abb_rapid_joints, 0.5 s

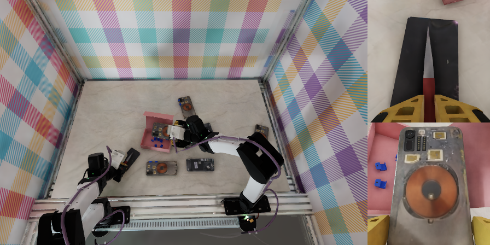R joints 36 100 49 14 -13 -45, 344 -6 90, 49 64 -60, 86 -22 46, 72. L joints 3 58 8 -4 22 26, 221 253 18, 55 -35 -76, -52 -86 2, 9. Camera -123 7 965, 51 -6 -86, -8 -100 2
T_ROB_R: MoveAbsJ [36.1,100.0,48.8,13.8,-13.1,-44.7], vmax, fine, tool0;
T_ROB_R: g_MoveTo 72.4;
T_ROB_L: MoveAbsJ [2.8,57.9,8.3,-4.2,22.2,26.2], vmax, fine, tool0;
T_ROB_L: g_MoveTo 8.6;

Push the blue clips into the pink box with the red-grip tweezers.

T_ROB_R: g_MoveTo 54.5;
T_ROB_L: MoveAbsJ [3.2,60.5,7.1,2.6,23.4,25.7], vmax, fine, tool0;
T_ROB_L: g_MoveTo 0.0;
